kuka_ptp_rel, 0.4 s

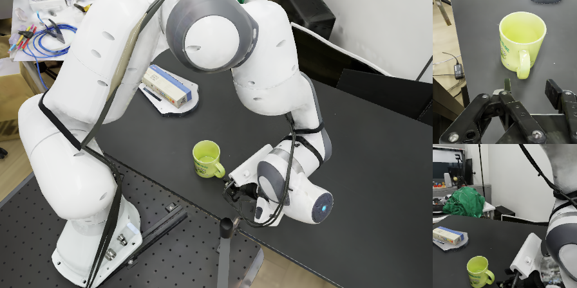R joints -26 39 -24 -132 62 112 3, 304 -181 107, 23 73 -64, 95 -31 -1, 49. Camera -144 -395 1010, 48 29 -83, 51 -86 0

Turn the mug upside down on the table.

PTP_REL {A1 0.62, A2 4.16, A3 5.35, A4 0.75, A5 5.06, A6 4.12, A7 -2.18}
GRIP(38.2)
